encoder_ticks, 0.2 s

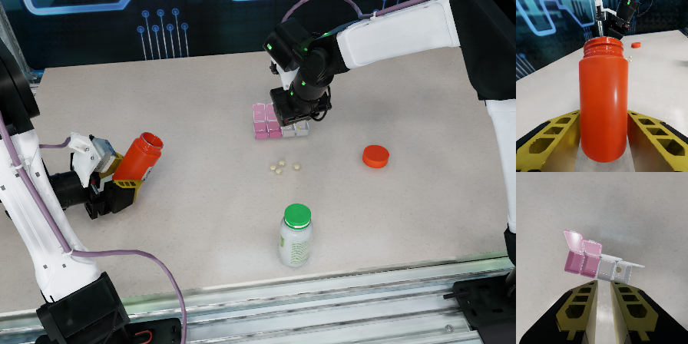R joints 38 119 87 -30 14 21, 414 -27 59, 50 9 -86, 23 -97 3, 15. L joints 29 108 40 -17 76 94, 305 285 52, 47 -84 -26, -88 -44 -16, 52. Camera -294 136 620, 71 -9 -70, -14 -99 -1
2482,3401,3034,1710,2209,2289,15,2373,3272,2505,1858,2908,3114,52

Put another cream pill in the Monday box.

2500,3435,3163,1389,2082,2190,29,2373,3272,2505,1858,2908,3114,36
